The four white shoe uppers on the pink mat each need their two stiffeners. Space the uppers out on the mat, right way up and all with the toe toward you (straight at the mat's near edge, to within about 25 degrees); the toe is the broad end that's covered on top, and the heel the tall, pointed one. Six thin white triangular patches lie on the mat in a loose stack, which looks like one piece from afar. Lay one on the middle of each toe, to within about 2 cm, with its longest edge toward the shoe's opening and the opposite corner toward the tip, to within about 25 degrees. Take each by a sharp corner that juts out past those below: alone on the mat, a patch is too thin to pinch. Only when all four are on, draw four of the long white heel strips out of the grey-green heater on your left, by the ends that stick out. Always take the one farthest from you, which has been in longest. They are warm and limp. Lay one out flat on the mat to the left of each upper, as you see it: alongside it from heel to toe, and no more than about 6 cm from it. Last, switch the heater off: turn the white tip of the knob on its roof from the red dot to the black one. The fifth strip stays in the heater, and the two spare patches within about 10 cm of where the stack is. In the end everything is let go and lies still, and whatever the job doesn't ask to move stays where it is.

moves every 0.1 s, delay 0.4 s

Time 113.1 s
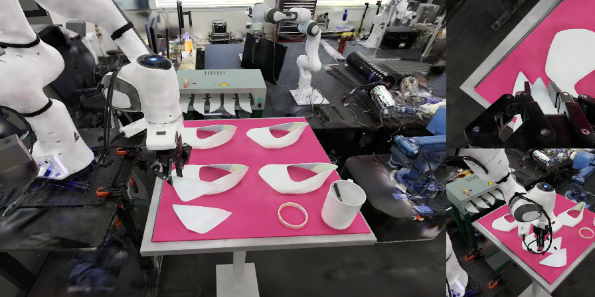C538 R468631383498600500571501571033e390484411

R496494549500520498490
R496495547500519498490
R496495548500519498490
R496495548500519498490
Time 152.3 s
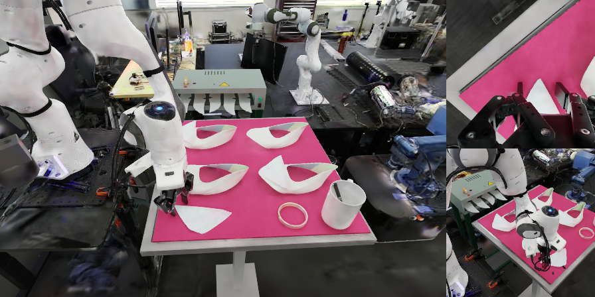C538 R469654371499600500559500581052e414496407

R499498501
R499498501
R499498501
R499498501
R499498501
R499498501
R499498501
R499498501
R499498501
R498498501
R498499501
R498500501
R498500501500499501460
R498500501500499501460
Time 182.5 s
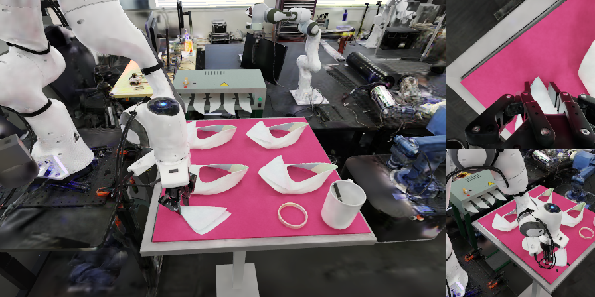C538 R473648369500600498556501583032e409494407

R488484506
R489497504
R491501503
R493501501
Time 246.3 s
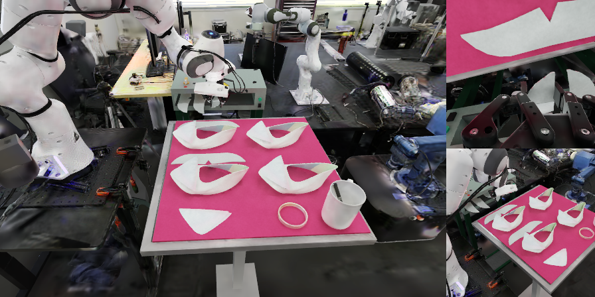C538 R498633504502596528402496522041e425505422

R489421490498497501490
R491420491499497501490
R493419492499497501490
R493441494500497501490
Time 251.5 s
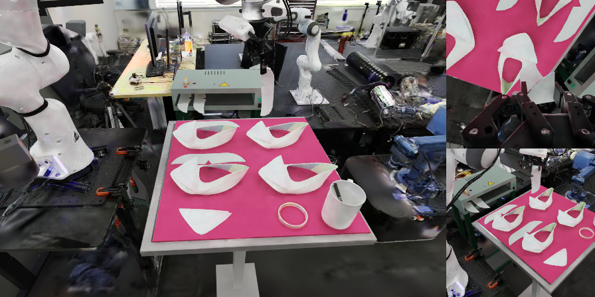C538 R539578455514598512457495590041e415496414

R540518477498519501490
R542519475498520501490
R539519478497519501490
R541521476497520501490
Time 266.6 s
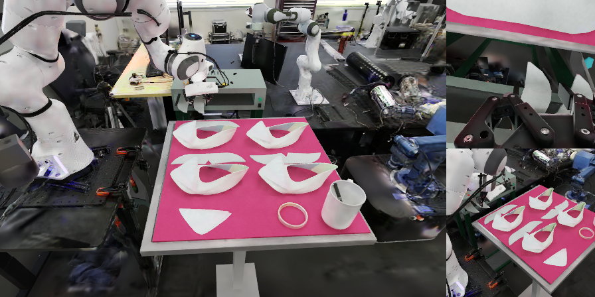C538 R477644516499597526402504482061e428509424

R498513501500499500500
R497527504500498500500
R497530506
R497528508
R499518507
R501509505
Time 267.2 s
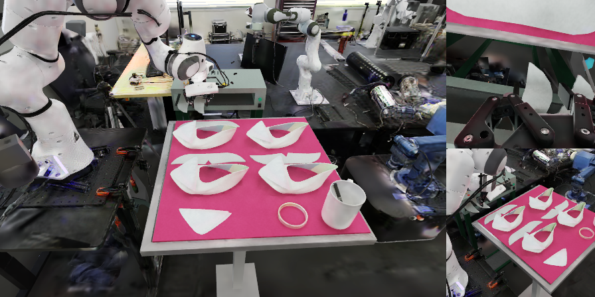C538 R477646515500597526402505482061e429510425

R502503503
R502500502
hold
hold
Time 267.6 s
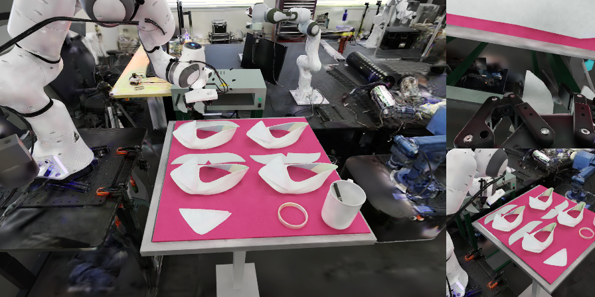C538 R476653517499597526402504481061e432513427

R499501500499500500460
R499501499499500500460
R499501499499499500460
R500500499500499500460
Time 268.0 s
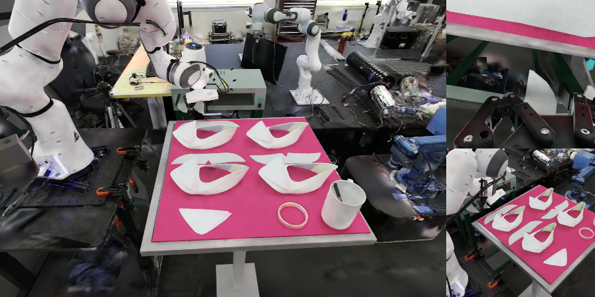C538 R477652517499597526402504481061e432514428

R500500499500500500460
R500500499500500500460
R500500499500500500460
hold
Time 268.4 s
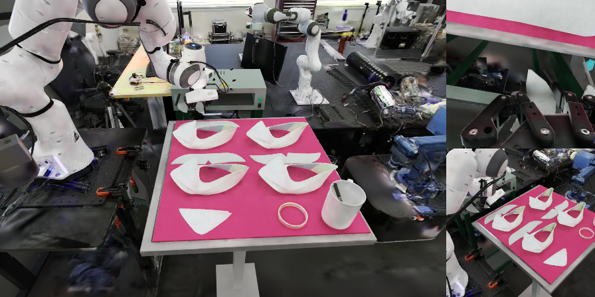C538 R477653517499597526402504481043e432514428

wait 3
R500493487
R501486475
R501469460499499500490
R499454448498499500490
R495437448495498500490
R491427452492498500490
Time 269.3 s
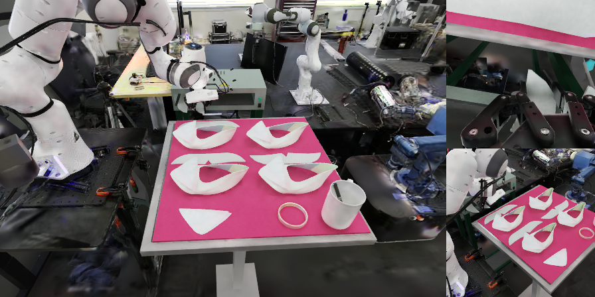C538 R478653516499597526402504482043e431513425

R487420465489498500490
R484418476487497500490
R483418482486497500490
R485419485486498500490
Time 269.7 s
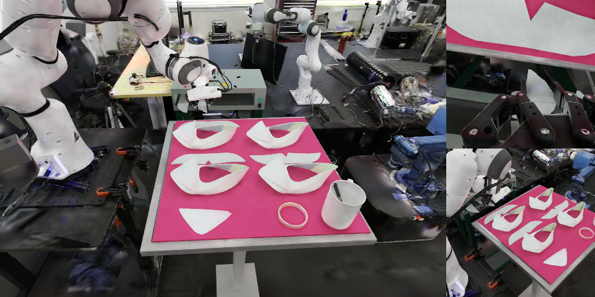C538 R481639505500596526402504483043e425506417

R489420485486498500490
R492420486486498499490
R494419487487498499490e432474538
R494419488487498500490
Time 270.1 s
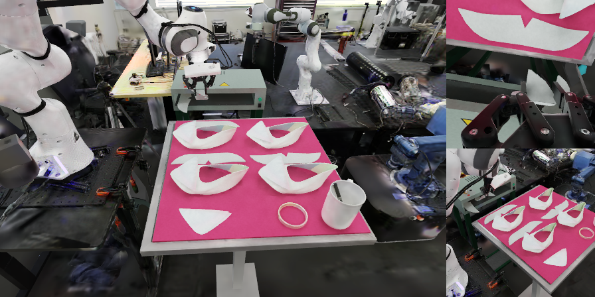C538 R479616502499599517402502482043e410493416

R494442490490498500490
R493465493493498500490
R492485495497498501490
R492495495499498503490
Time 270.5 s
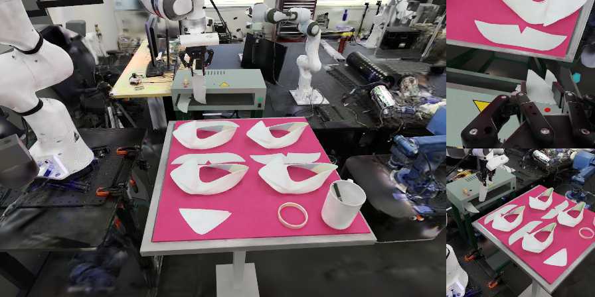C538 R479593499500600506402501481043e395486422

R493498496500498503490
R493498496500498503490
R495497498
R496497499
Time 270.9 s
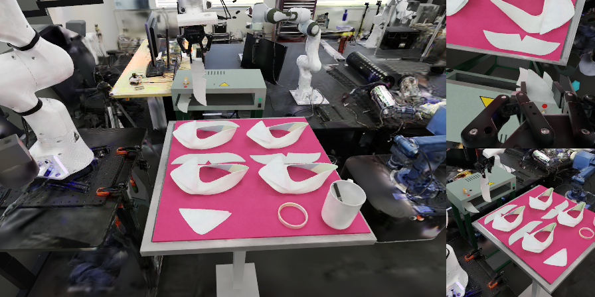C538 R479584499502600500402502481043e388483427

R498498500
R499498500
hold
hold
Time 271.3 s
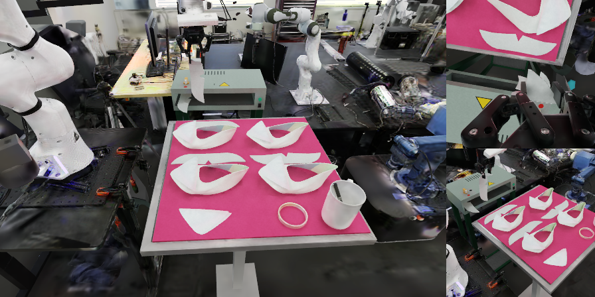C538 R478584498499600500402499480043e387483427

hold
hold
hold
hold
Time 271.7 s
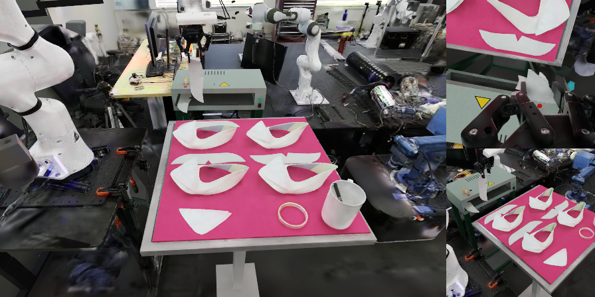C538 R477584498500600500402500479043e386483428

hold
hold
hold
hold
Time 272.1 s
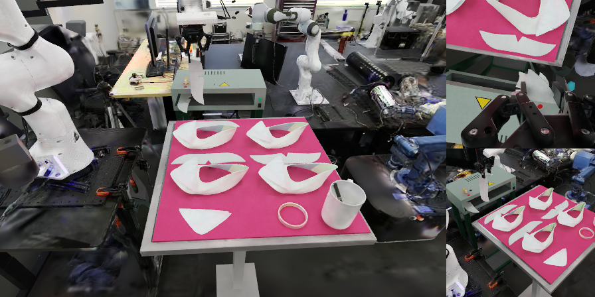C538 R478584497500600500402500480043e386483428

hold
hold
R509501500501505499490
R519501500501510498490
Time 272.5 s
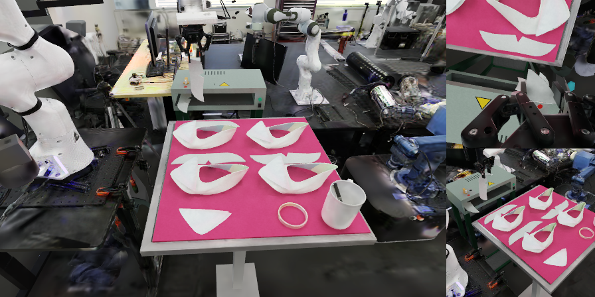C538 R478584497500600500402500480043e386483428

R534500499501517496490
R546500500502522495490
R539501505503518496490
R542503507504519496490
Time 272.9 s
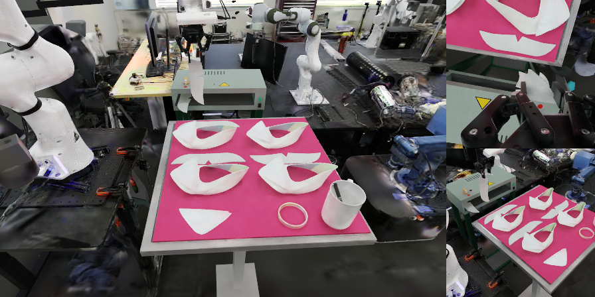C538 R478584497500600499402500482043e387483427

R545504507504521495490
R538503507503518496490
R542503508503519495490
R546503507503521494490
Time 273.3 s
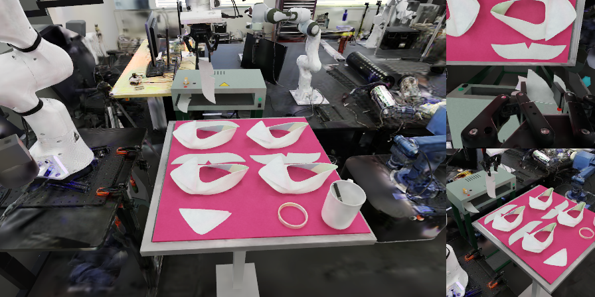C538 R489583494504600499400504500043e395485423

R539503507502518495490
R542504506503519495490
R547505506504522494490
R540506505503518495490
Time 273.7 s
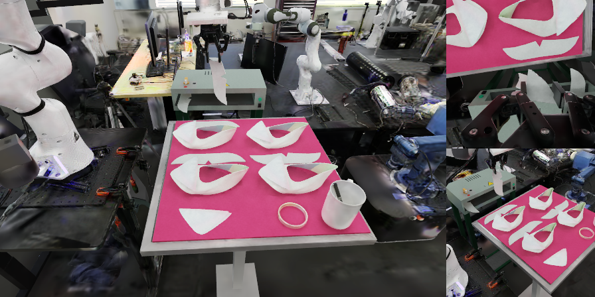C538 R499582493508600499402508519043e403489420

R543507506503519495490
R547507506504521494490
R540507506503518495490
R544508506504520494490
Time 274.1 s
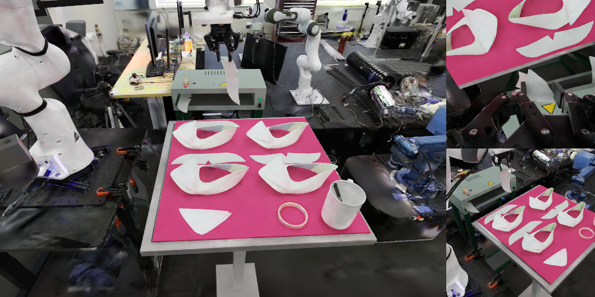C538 R510581492512599500408511536043e409492420

R548508506504522494490
R541508506503518495490
R544509507504519494490
R548510506504521494490
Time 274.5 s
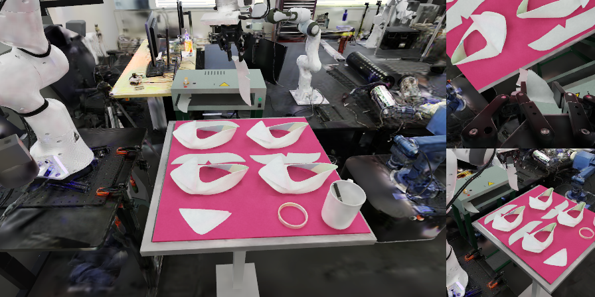C538 R520581491516599501416513552043e414496420

R540510506503518495490
R544511506504519495490
R548511505505521494490
R541511505503518495490e521523517
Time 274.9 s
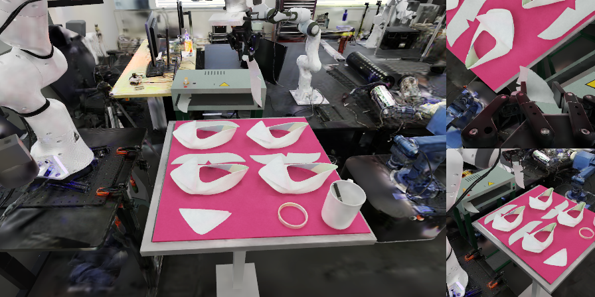C538 R531580490520598501428514568043e420500422

R545512505504519494490e523527519
R548512506505521494490
R540512507504517495490
R544513506505519494490
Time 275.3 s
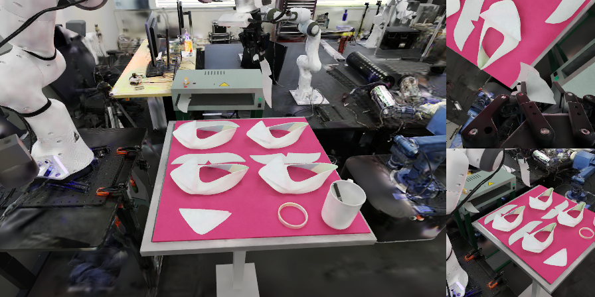C538 R542580489524597502442513580043e425505424

R549513505505521494490
R542514505504518495490
R541525506504516495490
R540536505503516496490
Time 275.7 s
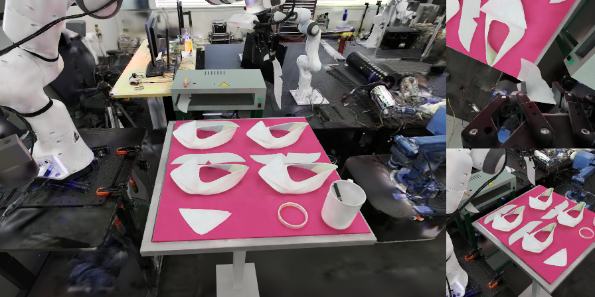C538 R552579489528596502456511589043e429510427

R536538505502514496490
R529547506501510497490
R521554507500506497490
R515551507499504498490
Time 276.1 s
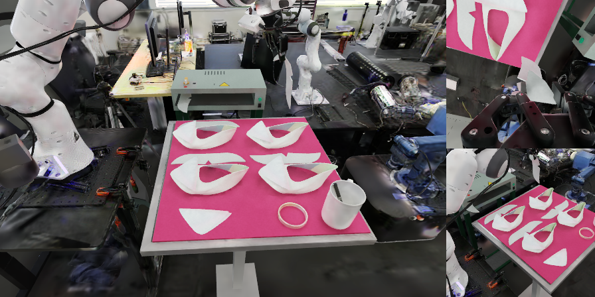C538 R562581488532595503472506596043e434518430

R504552506498503499490
R494552506498503500490
R490546505498503500490
R479546504497502502490
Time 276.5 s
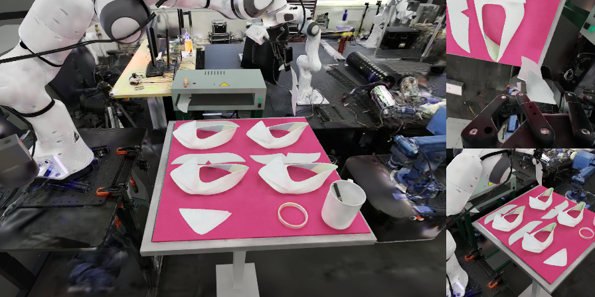C538 R567591488532595503478504597043e438525432

R470545501497502503490
R470540499497502503490
R465541497497502503490
R461541496497501504490
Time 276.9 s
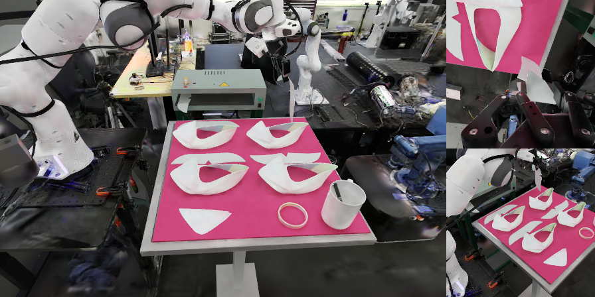C538 R566602489530595504479503598043e440528432

R462537496497501503490e490480496
R461540495497501504490e491483498
R460543495497502505490
R463541496497502505490
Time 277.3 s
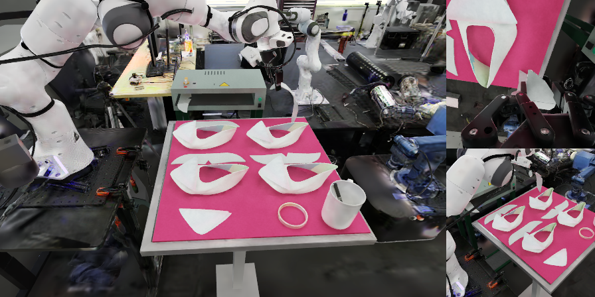C538 R559612490526597504479502598043e439526431

R465544496498502505490
R467547496498502505490
R470545496498502505490
R472549497499502506490
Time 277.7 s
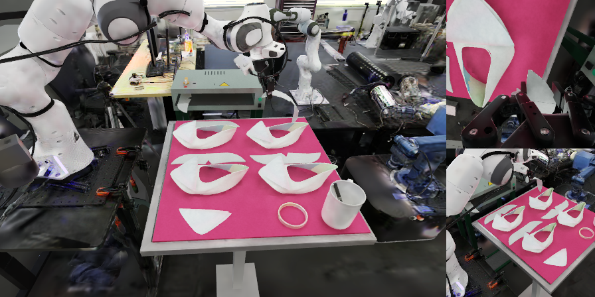C538 R551621489521598502478502598043e438524429

R476551500499502506490
R479551501500502505490
R484542503500502503490
R486539504500502503490
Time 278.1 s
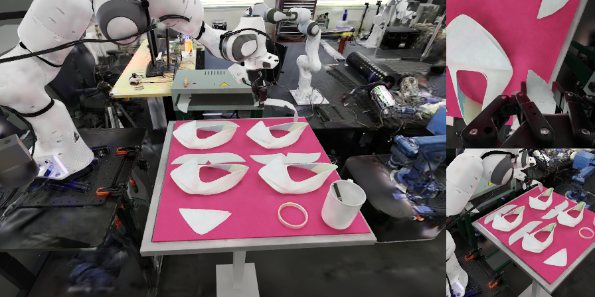C538 R545630488516599501478503597042e439524429

R488535504500502502490
R488532504500502502490
R489531504
R490529504500502502490
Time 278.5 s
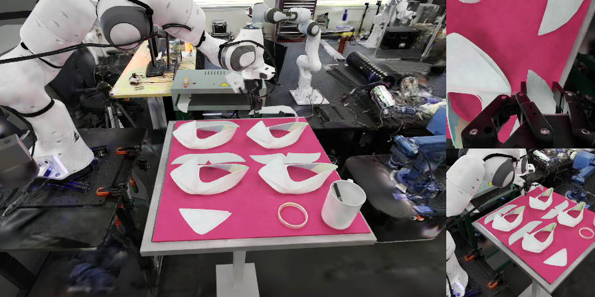C538 R540640487510599501478502598042e440528429

R491527505
R491526505
R492525505499502501490
R492525505
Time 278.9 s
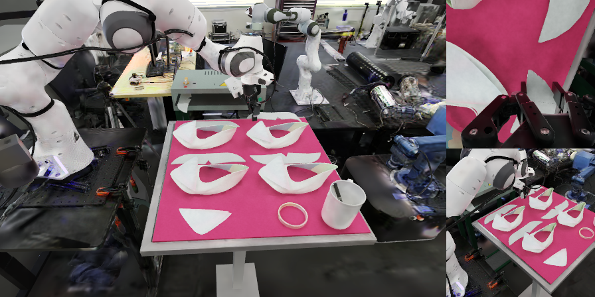C538 R538645487508600501478501598042e441530429

R493523505
R494520505
R495518506
R496517506
